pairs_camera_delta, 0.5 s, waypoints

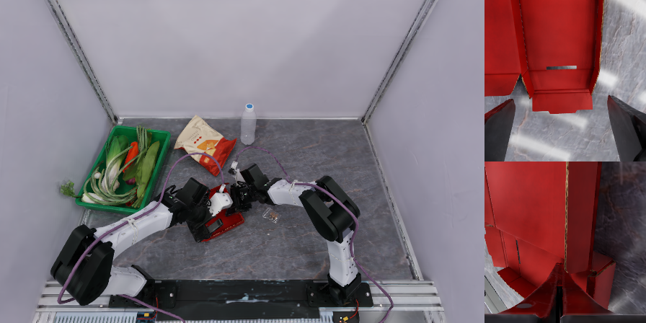R -52 183 1042, -73 32 60, 65 5 76, 0. L -131 212 968, 39 33 86, 49 72 -49, 85. Camera 981, 2 -56 -83

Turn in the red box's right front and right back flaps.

R: position x=+4 y=+5 z=+4 rotation rx=-0.7 ry=+1.7 rz=-0.6 | L: position x=-3 y=+6 z=+8 rotation rx=+0.6 ry=+0.2 rz=-0.1 grip=+1
